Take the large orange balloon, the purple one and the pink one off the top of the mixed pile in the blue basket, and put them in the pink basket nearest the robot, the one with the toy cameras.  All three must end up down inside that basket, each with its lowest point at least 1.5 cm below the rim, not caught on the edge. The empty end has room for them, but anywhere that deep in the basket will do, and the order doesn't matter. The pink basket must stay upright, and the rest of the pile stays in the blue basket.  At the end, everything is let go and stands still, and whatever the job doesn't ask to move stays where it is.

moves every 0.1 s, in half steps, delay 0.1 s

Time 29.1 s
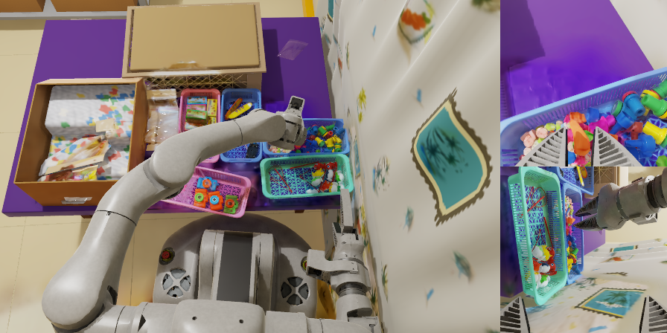C564 R566762349503536593499407536119e520719197 L539797429519585549595496469026e467681340

L502512494
L500508496
L499504497
L499504497
L499504497
L500504496
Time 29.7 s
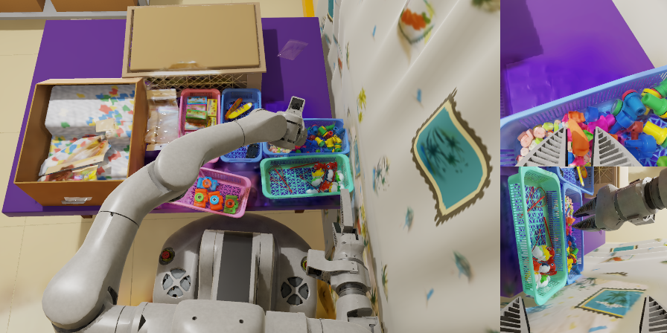C564 R566762349503536593499407536119e520719197 L539798428520585548595495469026e469682339

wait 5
L500506500
L498510499
L500508500
L501508503
L501508503
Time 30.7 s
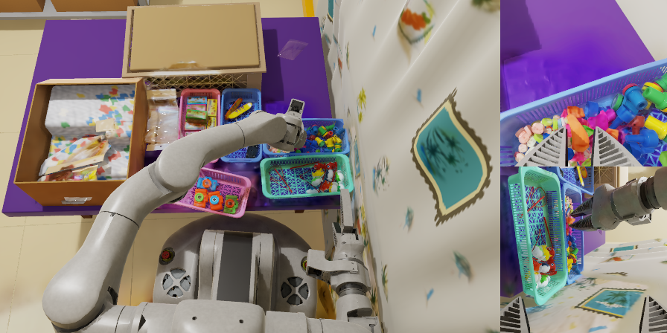C564 R566762349503536593499407536119e520719197 L539800428520586548595496469026e469683339

L500508500
L502506501
L501502503500498500495
L501500503500500500495
L500500500500500500495
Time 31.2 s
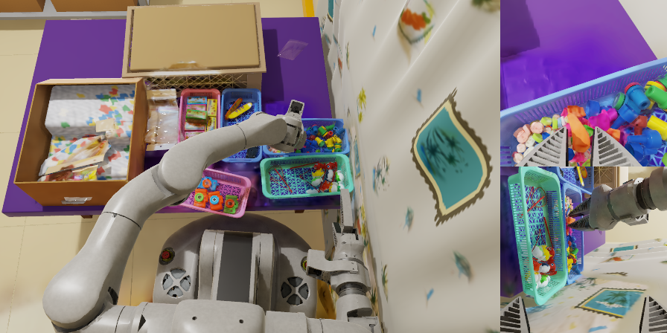C564 R566762349503536593499407536119e520719197 L539801428519586548595496469021e470684338

L503500499500500500495
L503498499500500500495
L503498499498500499495
L500500500498500499495
L500500500500500500495
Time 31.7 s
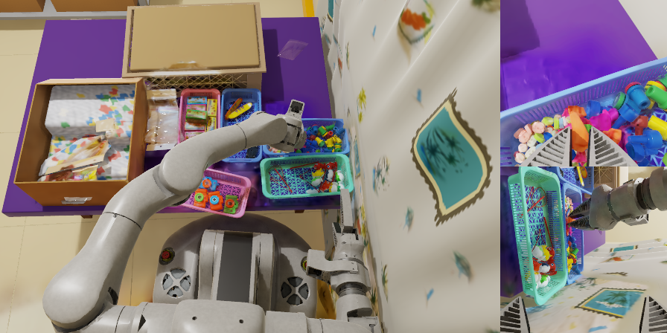C564 R566762349503536593499407536119e520719197 L539801428519586547595496469017e471684338

L501500498500500500495
L500500500500498500508
hold
hold
hold
